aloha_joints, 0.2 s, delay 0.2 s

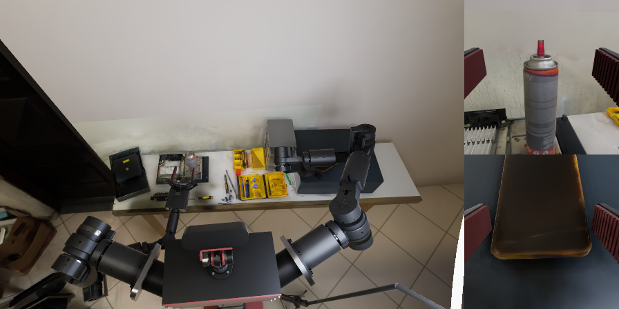R joints -32 41 23 -112 42 121 140, 450 -524 172, 34 -70 -62, -90 -43 0, 83. L joints 88 90 -38 -93 95 65 -105, 464 172 235, 98 -19 7, -19 -98 0, 85. Camera -190 -44 1353, 54 -2 -84, -8 -100 -3
[1.544, 1.578, -0.668, -1.625, 1.653, 1.141, -1.832, 1.00, -0.562, 0.722, 0.393, -1.958, 0.727, 2.110, 2.452, 0.97]

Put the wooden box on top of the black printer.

[1.544, 1.578, -0.668, -1.625, 1.653, 1.141, -1.832, 1.00, -0.402, 0.663, 0.454, -2.052, 0.892, 2.246, 2.428, 1.00]
